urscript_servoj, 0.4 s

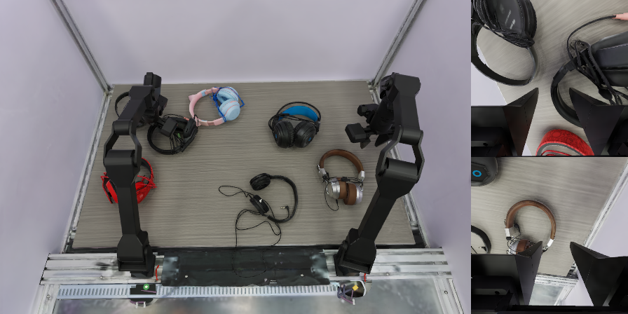R joints -16 118 109 -87 2 -25, 352 -414 139, -11 0 -99, 16 -99 -2, 45. L joints -1 132 110 -55 -15 24, 499 345 59, 23 26 -94, -36 -87 -33, 51. Camera -171 9 960, 51 2 -86, 0 -100 -2
servoj([-0.2834, 2.0607, 1.9006, -1.5217, 0.0285, -0.4429]) # right
rq_move(121) # right
servoj([-0.0123, 2.2955, 1.9180, -0.9565, -0.2637, 0.4245]) # left
rq_move(104) # left

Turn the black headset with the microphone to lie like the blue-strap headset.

servoj([-0.2834, 2.0607, 1.8997, -1.5217, 0.0285, -0.4429]) # right
rq_move(122) # right
servoj([-0.0065, 2.3114, 1.8997, -0.9204, -0.2627, 0.4275]) # left
rq_move(105) # left
